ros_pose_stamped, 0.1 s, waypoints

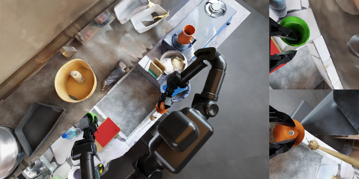R 145 -132 188, -30 47 -83, 86 51 -1, 43. L 473 325 283, 48 -27 -83, -49 -87 0, 36. Camera 245 97 1472, 13 -13 -98, -71 -70 0
right_pose: {position: {x: 0.1448, y: -0.1318, z: 0.1885}, orientation: {x: -0.473, y: -0.831, z: -0.137, w: 0.257}}
right_gripper: {position: 0.0426}
left_pose: {position: {x: 0.4735, y: 0.3247, z: 0.2833}, orientation: {x: 0.927, y: -0.242, z: 0.278, w: 0.074}}
left_gripper: {position: 0.0356}

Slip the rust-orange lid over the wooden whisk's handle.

right_pose: {position: {x: 0.1517, y: -0.1277, z: 0.2463}, orientation: {x: -0.472, y: -0.831, z: -0.146, w: 0.255}}
right_gripper: {position: 0.0000}
left_pose: {position: {x: 0.4537, y: 0.3483, z: 0.3212}, orientation: {x: 0.923, y: -0.245, z: 0.288, w: 0.076}}
left_gripper: {position: 0.0364}
